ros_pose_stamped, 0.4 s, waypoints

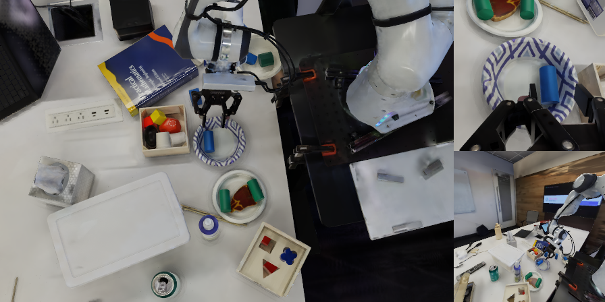R 414 -60 80, 25 66 -71, 97 -15 21, 51. Camera 472 389 1379, -6 -27 -96, -98 21 0
pose: {position: {x: 0.4141, y: -0.0598, z: 0.0803}, orientation: {x: -0.676, y: -0.630, z: -0.343, w: 0.166}}
gripper: {position: 0.0507}

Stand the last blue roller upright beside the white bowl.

pose: {position: {x: 0.4244, y: -0.0413, z: 0.0450}, orientation: {x: -0.645, y: -0.662, z: -0.375, w: 0.073}}
gripper: {position: 0.0395}
